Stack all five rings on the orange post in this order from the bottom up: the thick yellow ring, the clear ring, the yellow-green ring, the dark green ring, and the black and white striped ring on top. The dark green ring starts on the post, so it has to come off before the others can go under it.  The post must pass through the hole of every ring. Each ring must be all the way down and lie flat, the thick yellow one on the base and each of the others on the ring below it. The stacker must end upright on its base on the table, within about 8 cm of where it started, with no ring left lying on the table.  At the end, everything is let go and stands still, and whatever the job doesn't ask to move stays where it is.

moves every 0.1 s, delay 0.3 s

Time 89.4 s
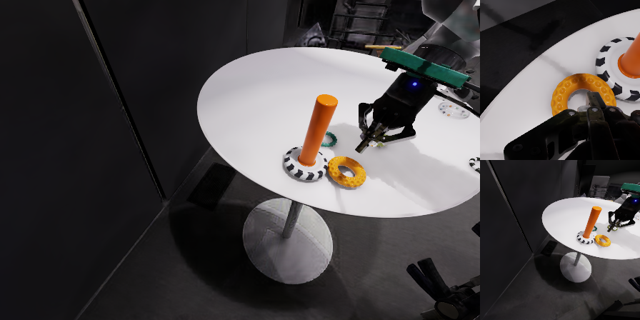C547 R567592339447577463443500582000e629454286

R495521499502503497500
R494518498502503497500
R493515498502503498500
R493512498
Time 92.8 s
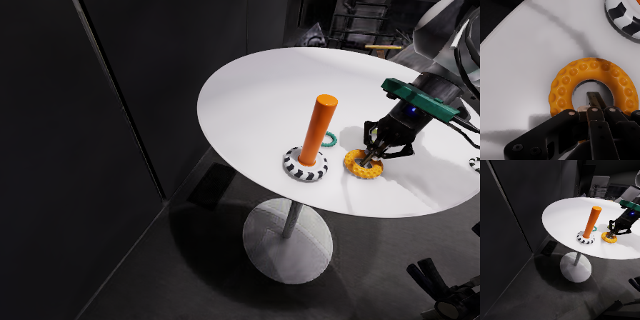C547 R579606346449582472448497586000e629459291

R516470491492497505540
R519476493490497508540
R521483497488496511540
R520489501488496513540
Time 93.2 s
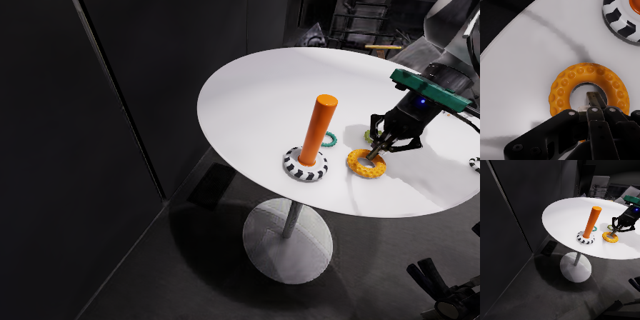C547 R580600346447579470447497585003e632457291

R518496504488496513540
R515503504488496513540
R510507502489496511540
R507509501490496509540
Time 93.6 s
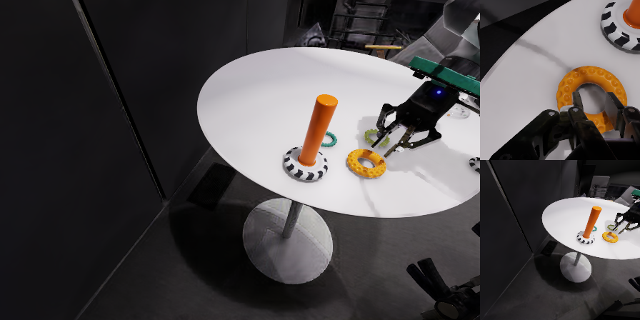C547 R585595347438569463447498585038e636459293

R504507500492496506532
R502506499494496504523
R501505498495497502515
R502504496496497501506
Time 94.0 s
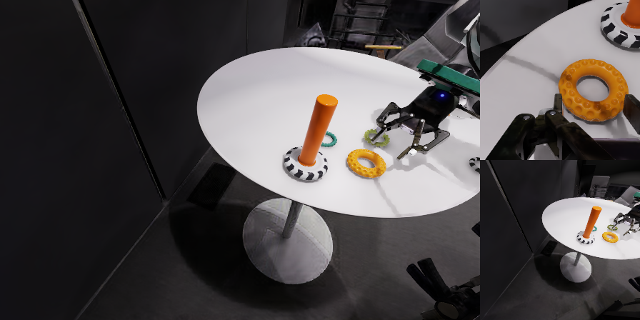C547 R588598348432560457446498584073e640465300

R502501495497497501500
R503498494497498501500
R503496494497498500500
R503494494497498500500
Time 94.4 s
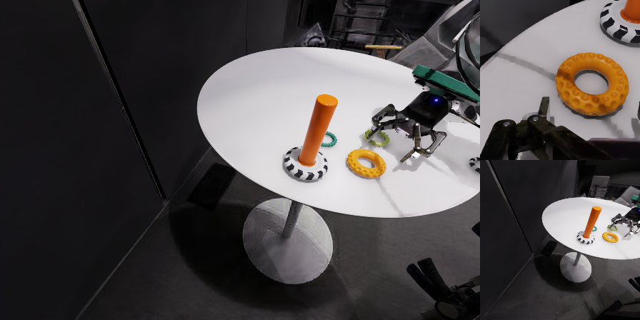C547 R588601349432558456445498583088e640468303

R503494494497498500500
R503494494497498500500
R503495494497498500500
R504497496497498499500
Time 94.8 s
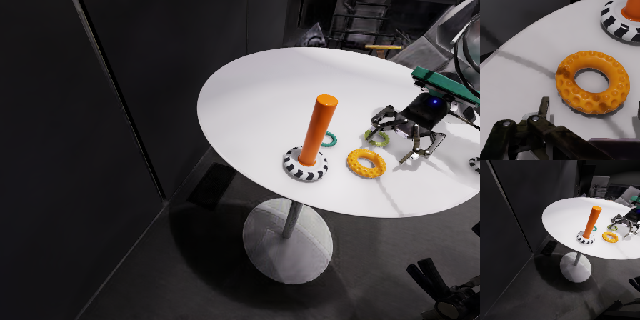C547 R588601349432558456445498583088e640469303

R504498497
R503499499
hold
hold
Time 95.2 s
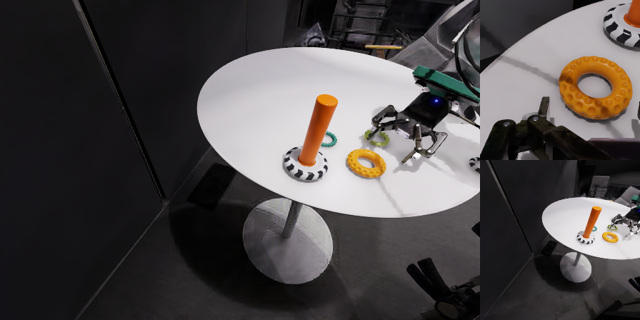C547 R588600348432556453443499582088e640469303

hold
hold
hold
hold
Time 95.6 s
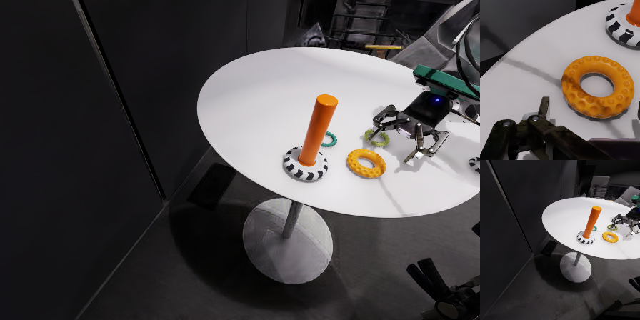C547 R589600348432557453443501582088e640469303

R498503502
R497506505
R493510505
R490514504
R487515501
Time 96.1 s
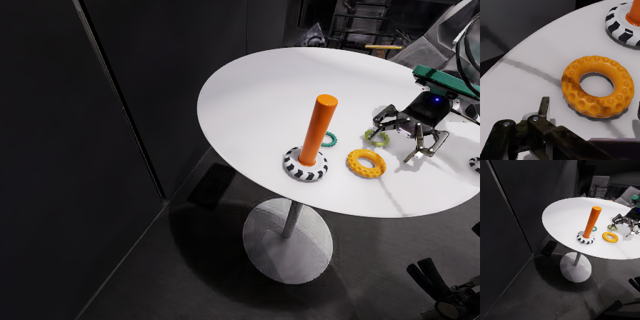C547 R589600348433557453443501582088e640469303

R486514499
R486512499
R487510500
R487508501502503500500
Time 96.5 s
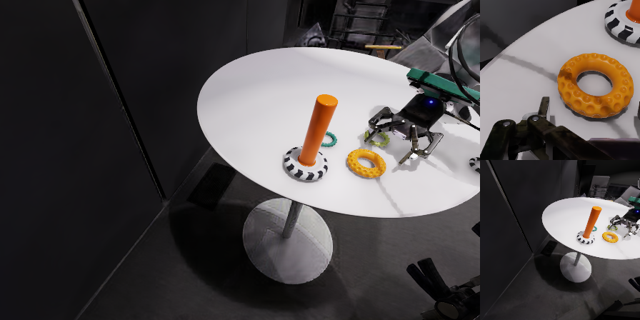C547 R587603348433556451442502581088e639471304

R487507501502503500500
R486507501503504500500
R487507501503504501500
R489506501502504501500
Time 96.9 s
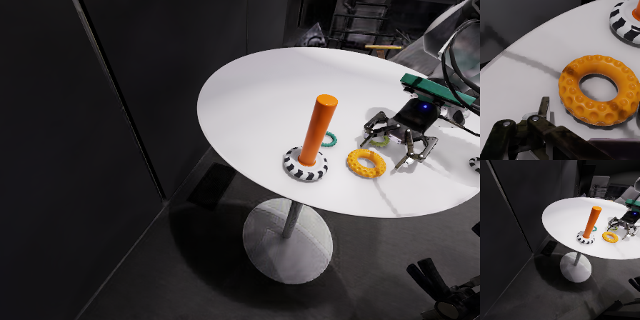C547 R585604346434556450441503581088e638473305

R492506501502504501500
R493505502502504501500
R493505503502504501500
R493505503502504501500
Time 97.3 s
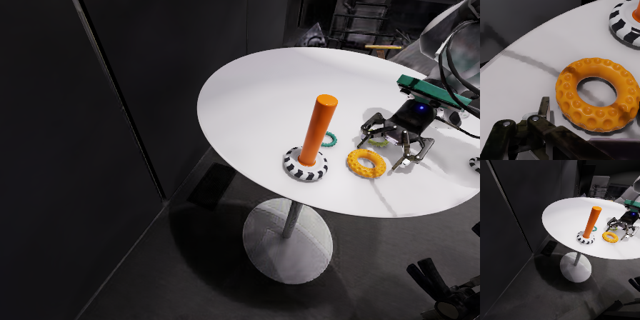C547 R583605346434556450441503580088e637473305

R495504501502503500500
R497502500
hold
hold
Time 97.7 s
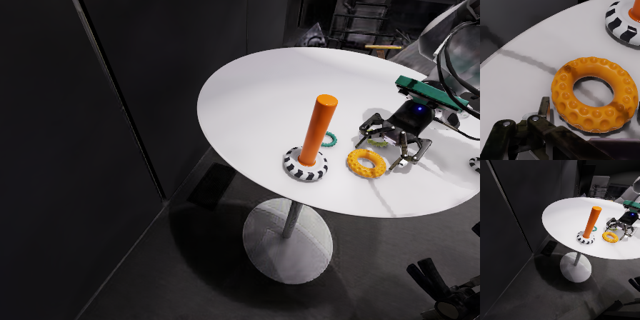C547 R582606347433557452443502582088e637473305

R501497500
R501497500
R501497500
R501497500
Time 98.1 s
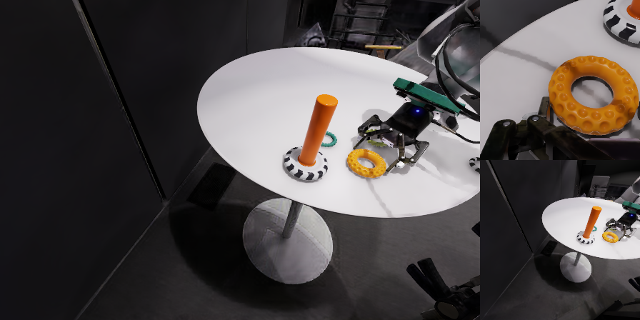C547 R581607347433557453444502583088e637473305

R500497499
R500497499
R500498499
hold
hold
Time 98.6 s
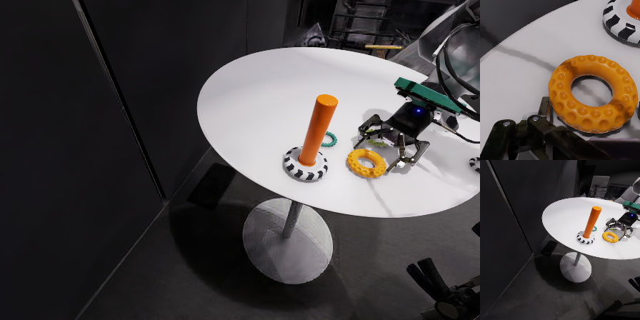C547 R581606347433557453444501583088e637473305

hold
hold
R498501498
R496501497
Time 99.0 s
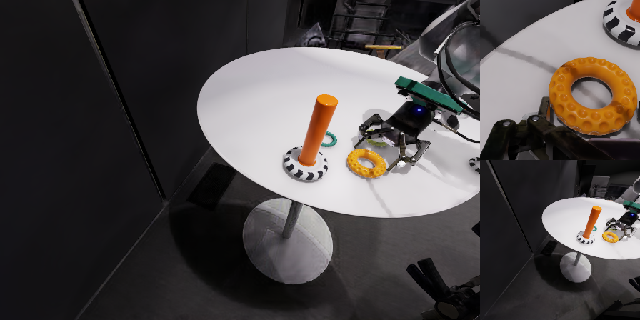C547 R581606347433557453443501583088e637472305

R492501495
R490501493
R489501492
R489501492
R492501495
R492501495
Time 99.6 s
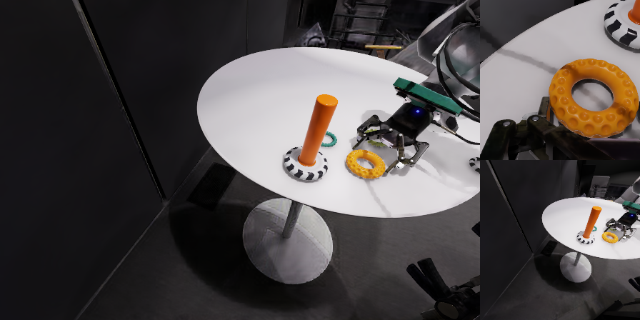C547 R579606345432557453444501583088e637472305

R492501495
R492501495501500500482
R493501496501500500482
R494501496500500500460
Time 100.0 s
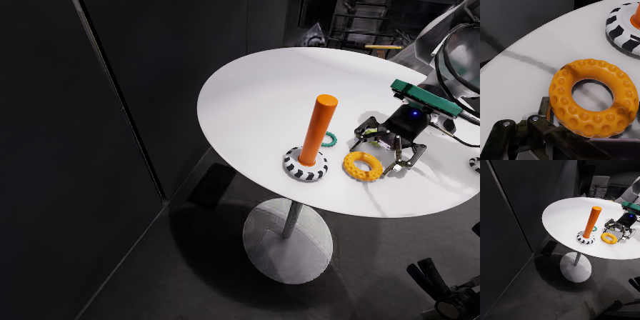C547 R577606344432556453444501583088e636472304

R494503496500500499460
R495504496500500499460
R496504497500500499460
R496504497500500499460
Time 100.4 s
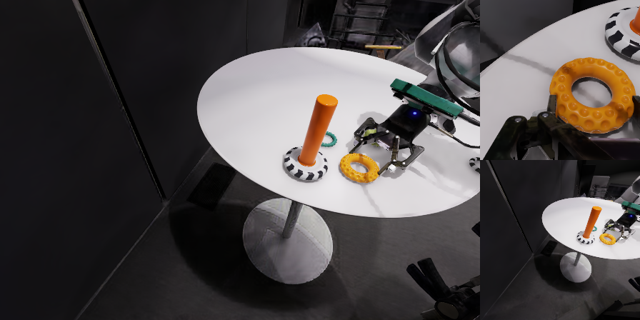C547 R576605343432556454444500583074e636471304

R497504498
R497504498
R497504498
R498504498
R499504499
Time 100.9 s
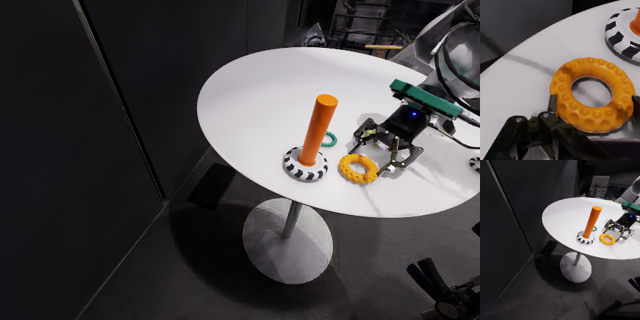C547 R575605343431556454444500583074e636471303

R500504499
R500503499
R501503500
R501503500
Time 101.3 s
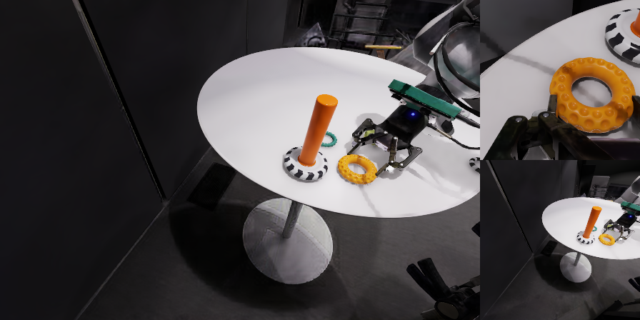C547 R575606342432557454444500583074e635471303

R501503500500500499514
R501502500500499499514
R504502503500499499514
R508502506500500500508
R510500507500507500500
R510500506500514500500
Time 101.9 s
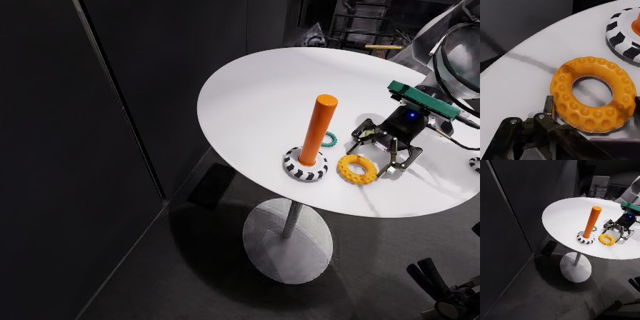C547 R574606342432557454444500583088e635471303

R508498503499519501500
R509497500500522501500
R506497498500516500500
R503498496500509499500
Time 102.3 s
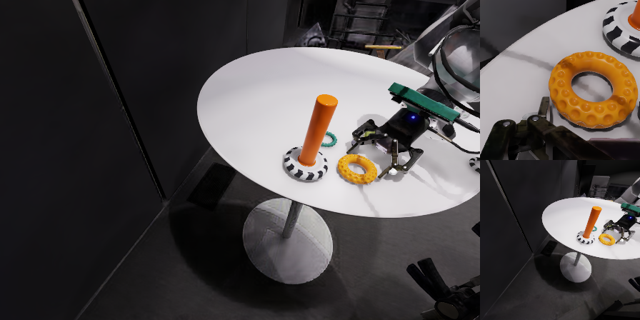C547 R575607343428557460452501588088e635470302

R497498495500504499500
R492498496
R488498495
R487498495
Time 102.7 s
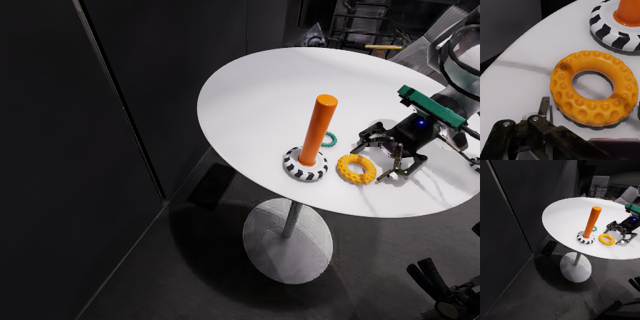C547 R575607342424557470464501593088e636467301

R490498497
R490498498
R491498498
R492498499
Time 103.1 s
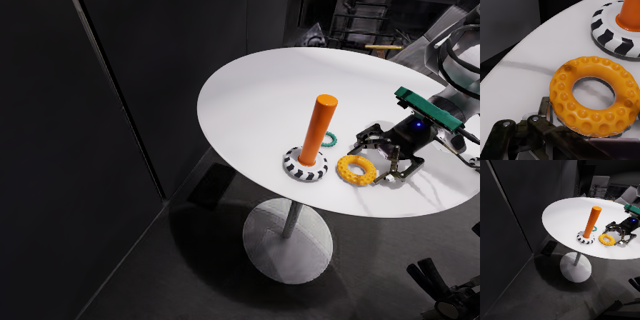C547 R572607340424557470464501593088e635466300

R492498499
R492498499
R492498499500501500482
R492498499500501500482
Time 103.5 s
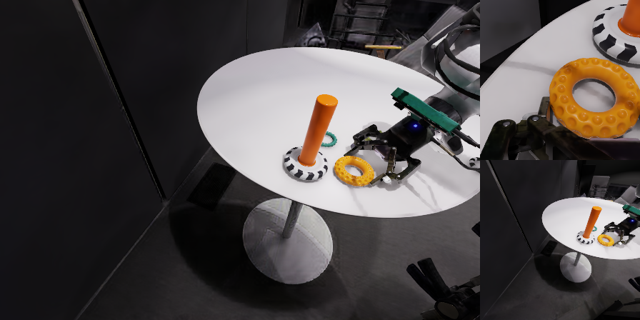C547 R570607339424557470464501593088e634466300

R494497500500501500460
R494497500500501500460
R495497501500501500460
R497497502500500500460
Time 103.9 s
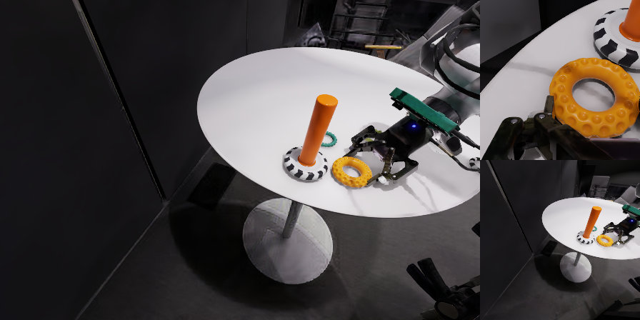C547 R569607338424557471464501593079e634466299

R498497502
R499497503
R499497503
R499497503
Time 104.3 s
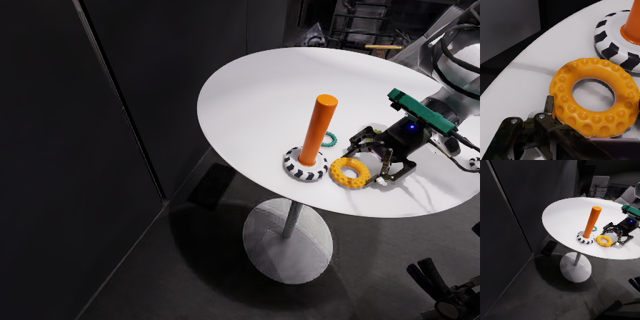C547 R568607338424557471464501593079e633465299

R499497503
R499497503
R499497503
R499497503
R499497502
R500497502
R500498501
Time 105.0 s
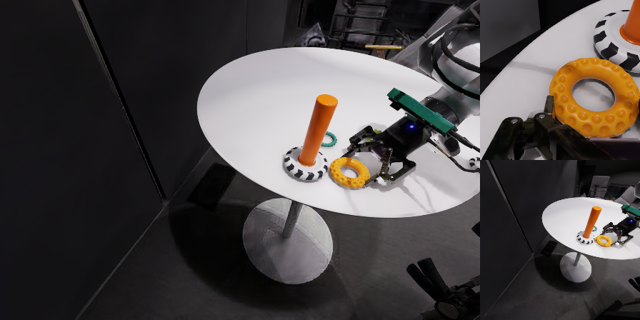C547 R567607338424558471465500594079e633465299

hold
hold
hold
hold
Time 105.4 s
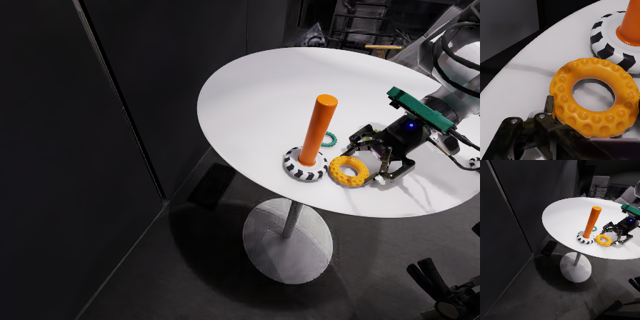C547 R567606339423558471465500594079e633465299

hold
hold
hold
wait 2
R500487499
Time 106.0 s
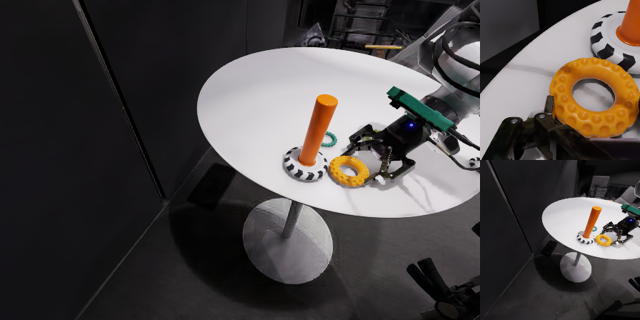C547 R567606339424558471465500594079e633465298

R500476499
R503455497
R506439494
R509428489
R511422485500501500490
R509421483
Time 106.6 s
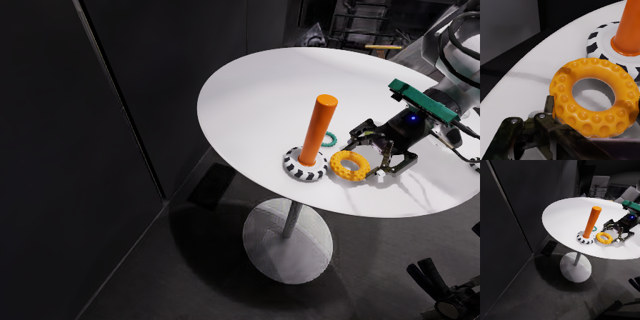C547 R567598340423557470464501593079e635460294

R507422483
R500424486500502500490
R494426490
R484436495
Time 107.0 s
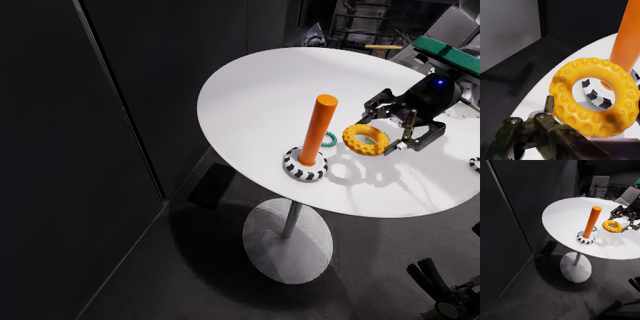C547 R567576339423557470465501594079e638449281

R474446500
R464467505
R460484509
R461497513
